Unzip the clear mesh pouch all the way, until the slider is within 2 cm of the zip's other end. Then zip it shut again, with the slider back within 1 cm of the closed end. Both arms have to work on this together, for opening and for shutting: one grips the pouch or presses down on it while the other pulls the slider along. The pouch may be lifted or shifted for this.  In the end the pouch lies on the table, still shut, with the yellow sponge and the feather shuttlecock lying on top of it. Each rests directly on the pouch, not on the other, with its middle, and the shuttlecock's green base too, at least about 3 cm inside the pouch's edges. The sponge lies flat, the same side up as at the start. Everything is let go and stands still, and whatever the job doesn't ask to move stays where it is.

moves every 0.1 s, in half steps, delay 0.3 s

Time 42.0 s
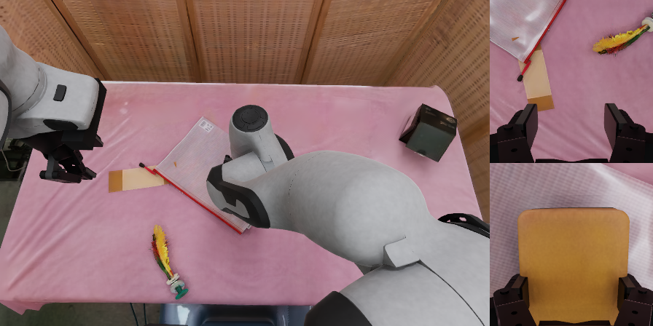C567 R504701326501600500598499478057e541562246 L435613301500600500500500400050e435543181

R497494497
R498496495
R498496495
R500496494
R500496494
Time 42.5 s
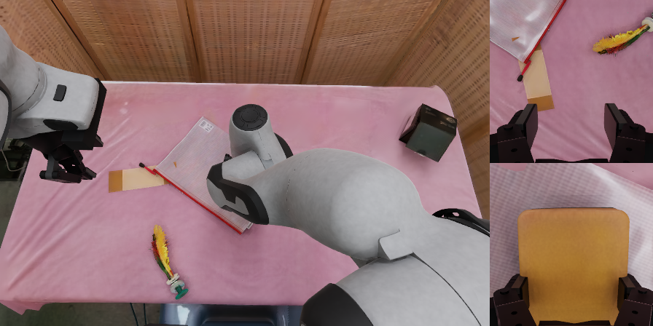C567 R504702327501600500598499479057e540563247 L435613301500600500500500400050e435543181

R501496496
R502496494
R502496494
R502496494500500500528
R502496494500500500528
R502496494500500500528
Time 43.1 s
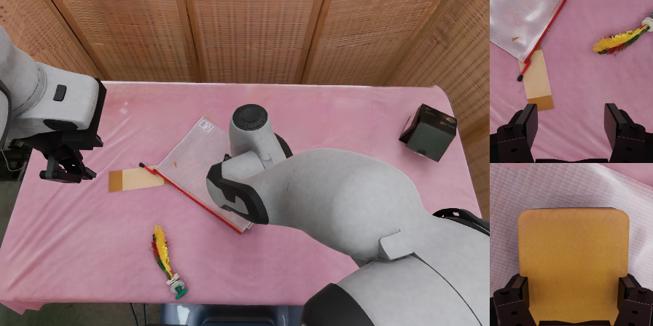C567 R504702327500600499598500478057e541563247 L435613301500600500500500400050e435543181

R504498495500500500521
R503498497500500500513
hold
hold
hold
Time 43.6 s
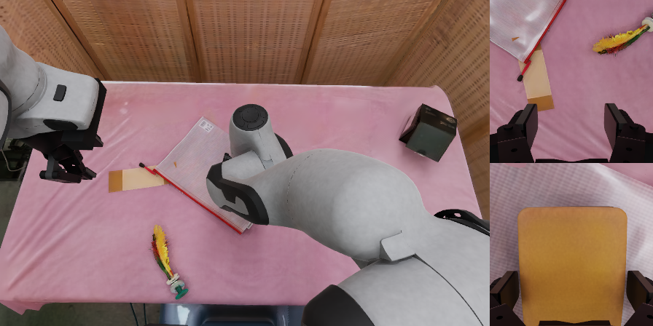C567 R504702327500600500598500478082e541563247 L435613301500600500500500400050e435543181

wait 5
R500476500
R500452500
R486416480498492499500
R476390455492484497500
R464404429491476497500
R457428414491474497500
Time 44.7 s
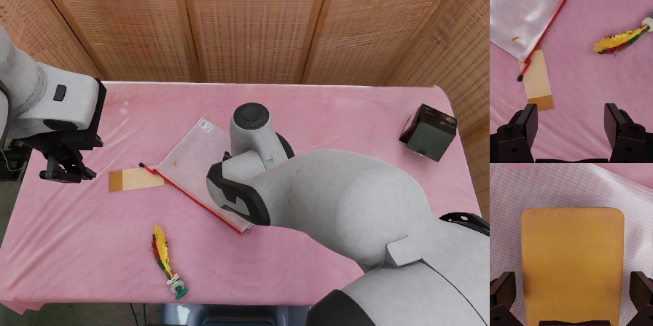C567 R504699327499600500598501479084e541561245 L435613301500600500500500400050e435543181

R456456405491472497500
R472480426491480495500
R471492428491480495500
R469498429491478495500
R461500422491474495500
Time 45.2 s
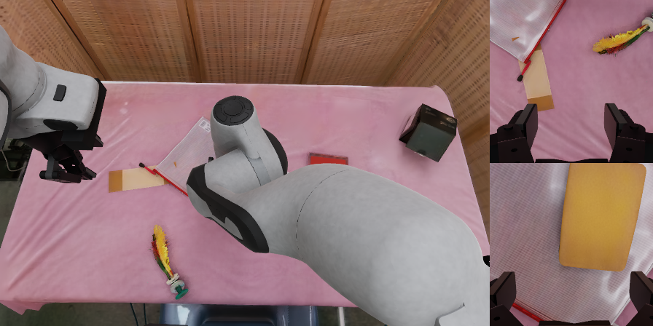C567 R495684316500600497600500493084e543553235 L435613301500600500500500400050e435543181

R468498435493480495500
R465496432493480495500
R464496429493478495500
R458496423491474495500
R468496437493480495500
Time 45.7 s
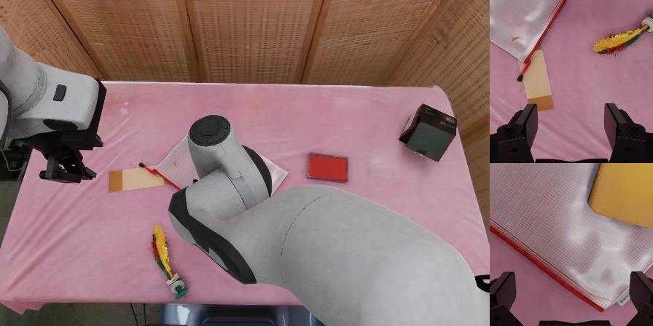C567 R488685303502600492600499507084e542552231 L435613301500600500500500400050e435543181

R466496436493480495500
R465496432493478495500
R460496424491476497500
R467494439492480497500
R464494436493480495500
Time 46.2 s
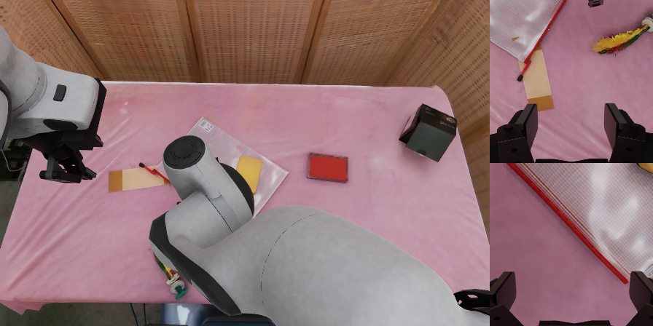C567 R480685291504599489598498522084e540551228 L435613301500600500500500400050e435543181

R463494433493478495500
R457496425493474495500
R467496439495480496500
R463496438493480495500
R462496435493478495500
